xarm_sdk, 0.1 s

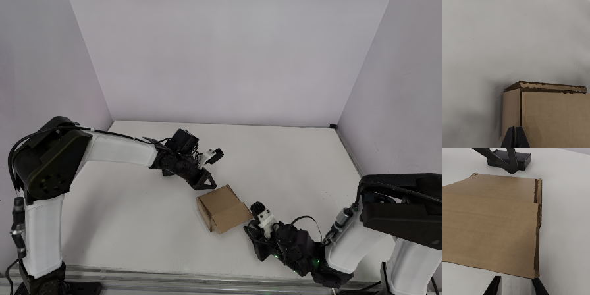R 192 -87 47, 71 58 -39, 64 -77 1, 23. L 321 33 76, 10 -68 -73, -80 -49 35, 0. Camera -172 1 675, 75 1 -66, 2 -100 1
right.set_servo_cartesian([191.6, -86.6, 46.7, 178.9, -66.9, 40.7])
right.set_gripper_position(223)
left.set_servo_cartesian([321.3, 32.8, 75.5, 154.6, -36.1, -42.7])
left.set_gripper_position(0)

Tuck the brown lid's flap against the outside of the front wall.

right.set_servo_cartesian([195.5, -97.5, 52.9, 178.8, -66.9, 24.0])
right.set_gripper_position(231)
left.set_servo_cartesian([321.1, 32.7, 73.3, 154.7, -35.8, -42.8])
